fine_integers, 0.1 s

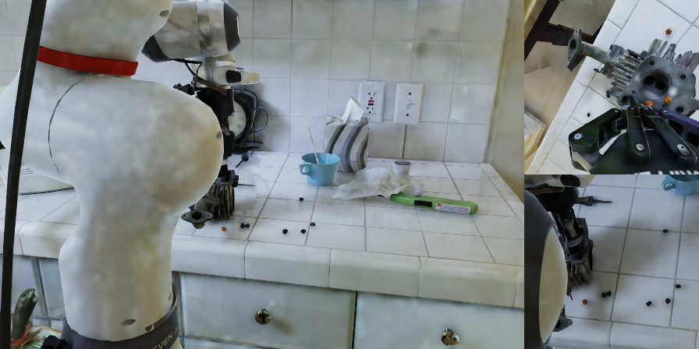R 486 89 105, -16 -14 -98, 75 63 -21, 2. Camera -369 -282 429, 89 30 -34, 32 -95 0
48559,8876,10514,-12840,-27538,2972,170

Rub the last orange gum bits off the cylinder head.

48662,9348,10165,-12772,-27554,2973,168
